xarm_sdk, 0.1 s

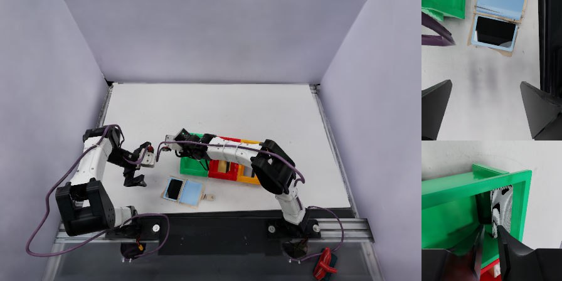R 332 64 80, 59 20 -78, 81 -17 57, 16. L 183 253 137, -3 -68 -74, -100 5 0, 90. Camera -169 17 957, 52 -1 -86, 0 -100 1
right.set_servo_cartesian([332.1, 63.8, 79.8, 144.2, -15.1, 89.0])
right.set_gripper_position(148)
left.set_servo_cartesian([182.6, 252.6, 136.9, 180.0, -42.6, -92.8])
left.set_gripper_position(838)

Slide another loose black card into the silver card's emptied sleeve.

right.set_servo_cartesian([335.0, 62.5, 75.6, 144.3, -15.4, 88.7])
left.set_servo_cartesian([182.6, 252.9, 136.9, 180.0, -42.5, -92.9])
left.set_gripper_position(834)
